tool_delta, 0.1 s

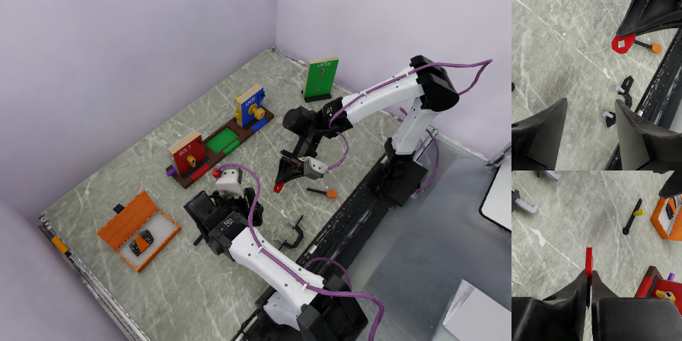R 78 819 486, -44 55 -71, -80 -60 2, 6. L -13 779 383, 31 52 80, 92 -38 -11, 55. Camera 939, 0 84 54, 100 0 0

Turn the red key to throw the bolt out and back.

R513500497500504496494 L500508497502492473501
